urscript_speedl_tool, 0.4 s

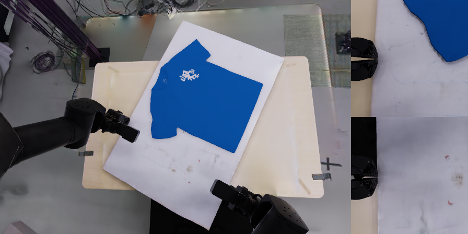R 107 860 -128, -21 98 6, 47 5 88, 0. L -321 859 158, 4 99 12, -47 12 -87, 0. Camera 881, -12 97 20, 99 12 0

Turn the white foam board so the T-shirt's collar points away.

speedl(in_tool([0.060, -0.129, 0.036, 0.02, 0.28, 0.42]), a=5) # right
rq_move(255) # right
speedl(in_tool([-0.022, -0.099, 0.013, 0.08, -0.09, 0.50]), a=5) # left
rq_move(254) # left
